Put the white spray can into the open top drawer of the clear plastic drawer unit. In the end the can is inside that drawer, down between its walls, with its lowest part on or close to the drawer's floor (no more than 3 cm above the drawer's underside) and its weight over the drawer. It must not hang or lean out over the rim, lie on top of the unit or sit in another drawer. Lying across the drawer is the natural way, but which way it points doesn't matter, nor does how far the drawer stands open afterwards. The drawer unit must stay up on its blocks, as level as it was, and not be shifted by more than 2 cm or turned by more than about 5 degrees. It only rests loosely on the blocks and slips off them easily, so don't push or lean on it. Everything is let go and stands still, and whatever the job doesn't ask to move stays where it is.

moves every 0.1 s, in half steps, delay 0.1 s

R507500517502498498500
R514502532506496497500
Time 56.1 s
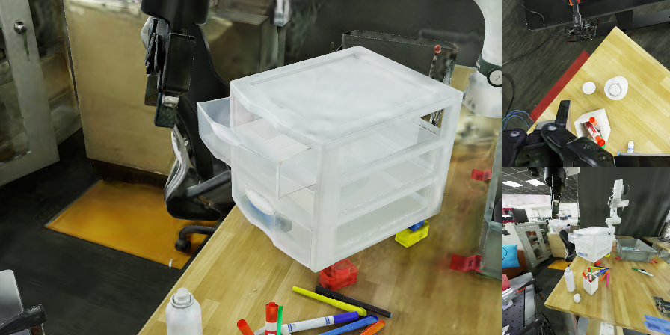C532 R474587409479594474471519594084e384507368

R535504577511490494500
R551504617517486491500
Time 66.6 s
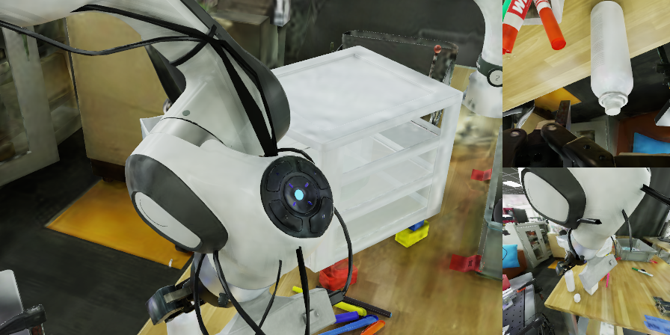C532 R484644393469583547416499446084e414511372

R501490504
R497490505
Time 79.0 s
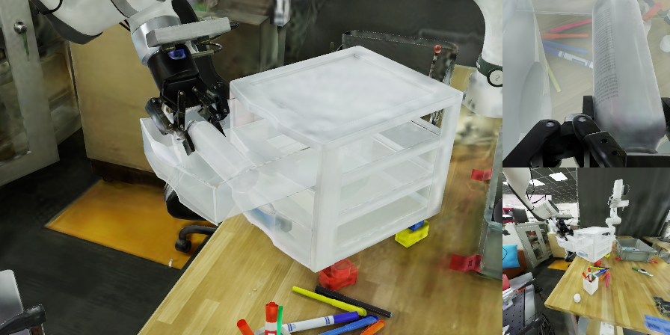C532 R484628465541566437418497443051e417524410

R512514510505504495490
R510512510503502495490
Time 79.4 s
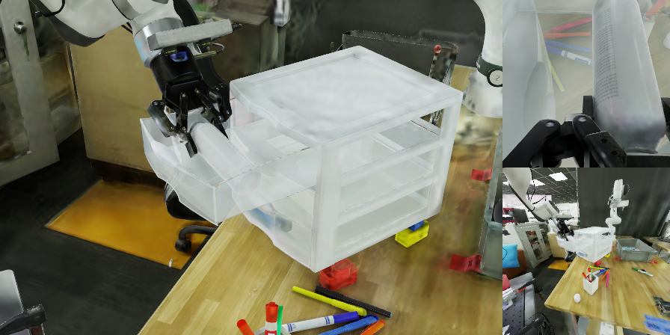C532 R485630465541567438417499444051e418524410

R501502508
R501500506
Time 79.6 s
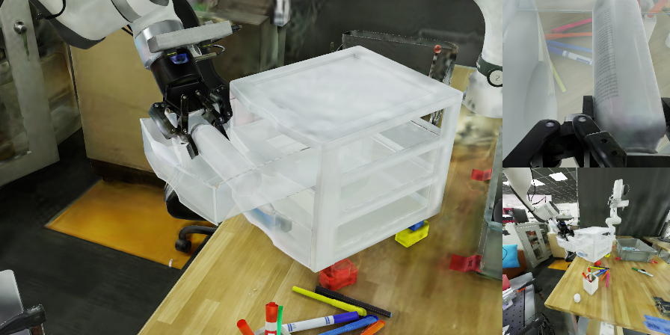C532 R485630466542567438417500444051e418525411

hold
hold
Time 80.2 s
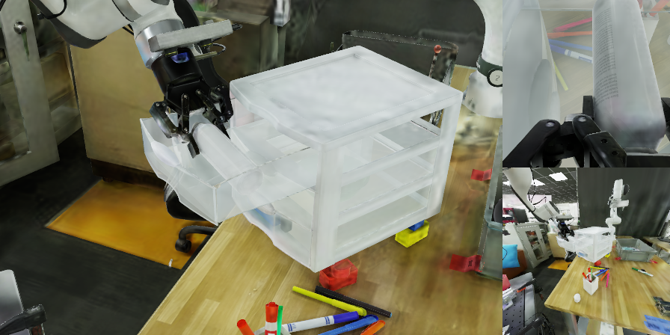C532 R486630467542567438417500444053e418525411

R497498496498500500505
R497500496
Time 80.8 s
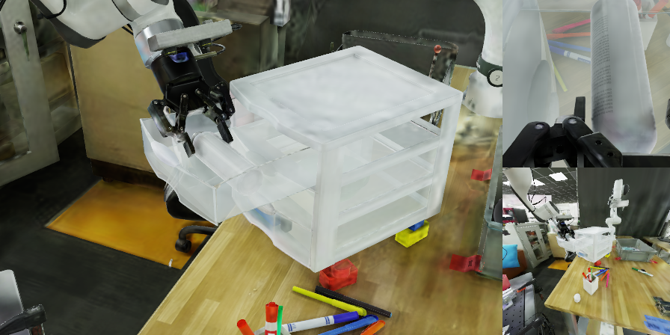C532 R485630466542566438417500444062e418525411

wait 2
R498490502
R497478505
R494448509
R490422514
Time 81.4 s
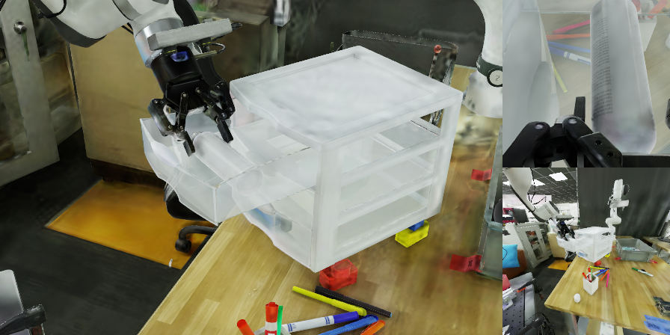C532 R485629467542566437417500445062e417525411

R485398519
R477382521
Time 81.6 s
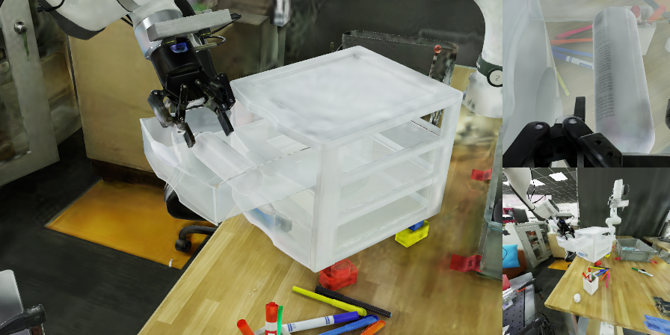C532 R486623468543565437417501444062e416524411

R470368524503500506500
R466360525503500506500
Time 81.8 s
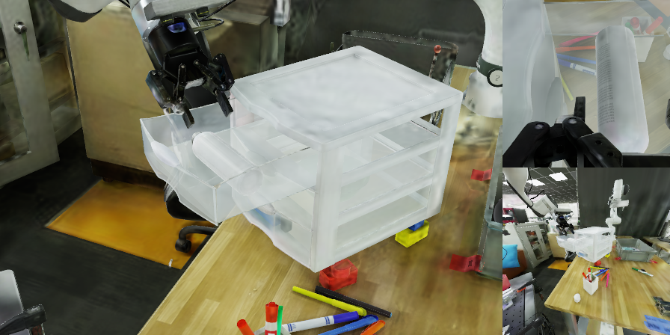C532 R485616470543564437417501444062e415523410

R470382522503500507500
R475410517503500507500
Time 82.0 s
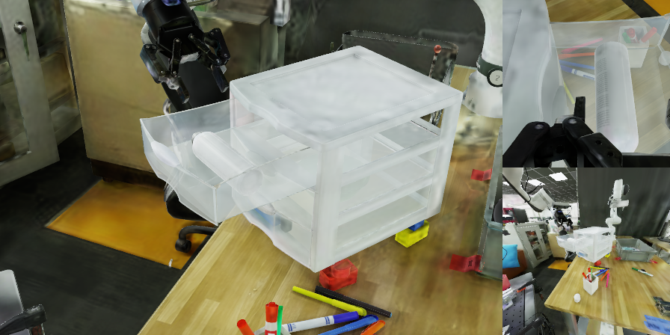C532 R483603473544564437417502444062e412521409

R481452508501500508500
R488482500501500508500
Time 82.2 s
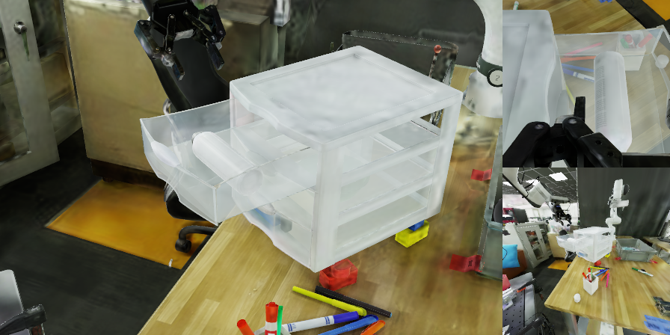C532 R482598474544565438417502444062e411521409

R491498498501500508500
R491502496501500508500
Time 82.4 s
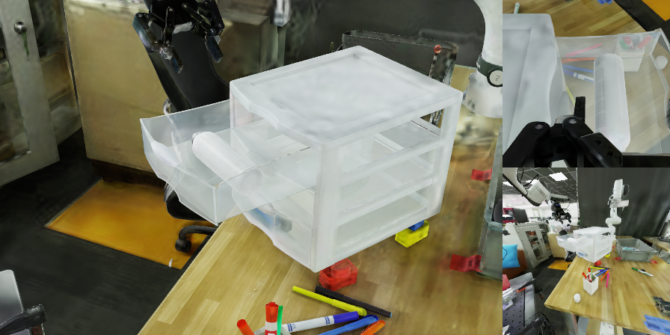C532 R482596474544565438417502444062e411521409

R491502496501500508500
R491502496501500508500
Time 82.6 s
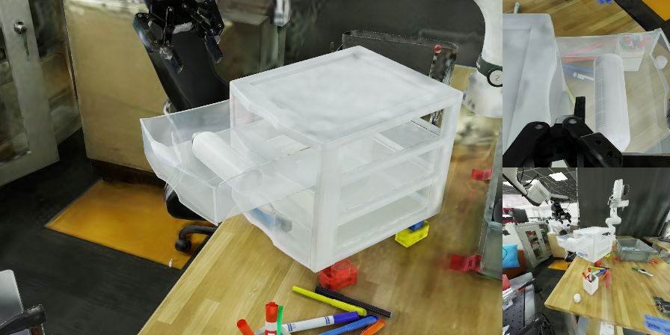C532 R481596474543565438417502444062e411521409

R495500497
R497498496
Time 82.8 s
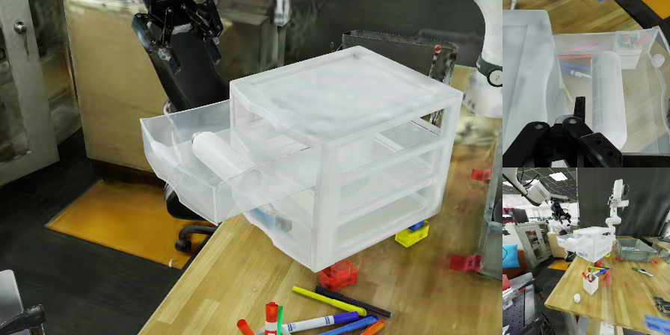C532 R481597474542566438417500444062e411521409

R500496498
R500496498
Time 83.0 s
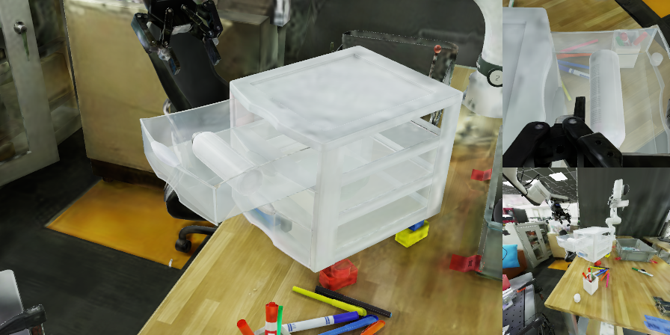C532 R481597474541566438417499444062e411521408

hold
hold
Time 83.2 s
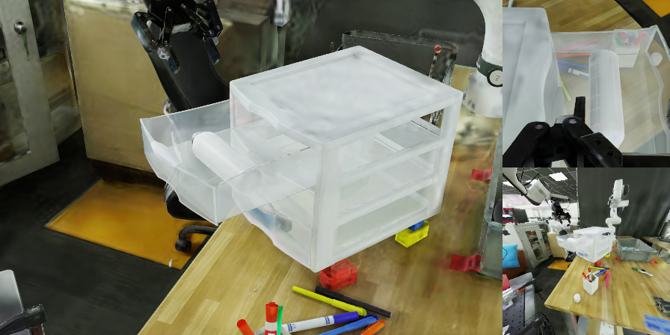C532 R481596474541567438417499444062e411520408

hold
hold
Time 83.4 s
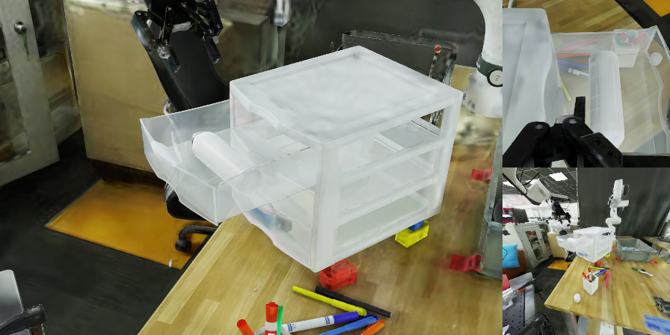C532 R481596474541567438417499444062e410520408

hold
hold
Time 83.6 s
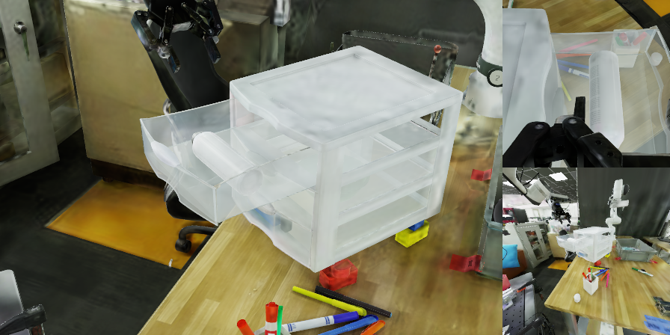C532 R481596474541567438417500444062e410520408

hold
hold
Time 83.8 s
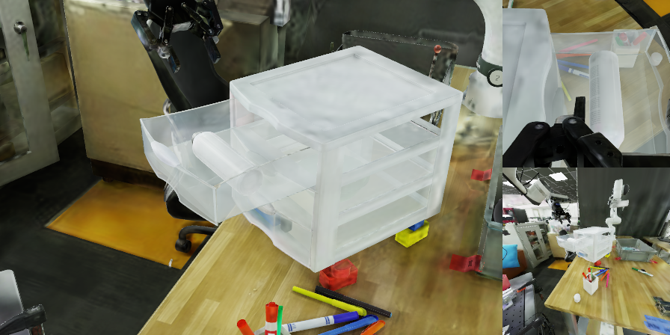C532 R481596474541567438417500444062e410520408

hold
hold
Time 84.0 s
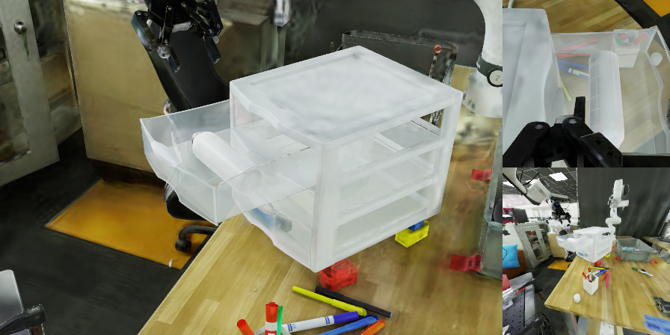C532 R481596474541567438417500444062e410520408

hold
hold
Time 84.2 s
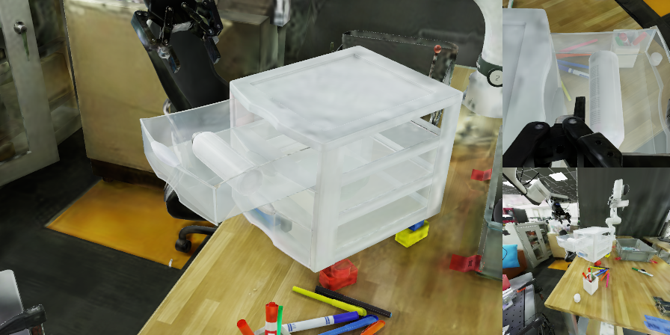C532 R481596474541567438417499444062e410520408

hold
hold
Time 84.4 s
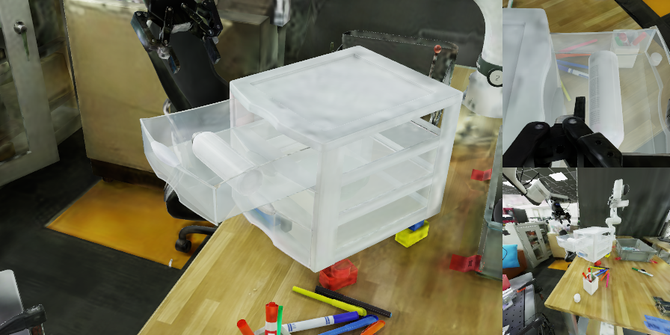C532 R481596474541567438417499444062e410520408

done
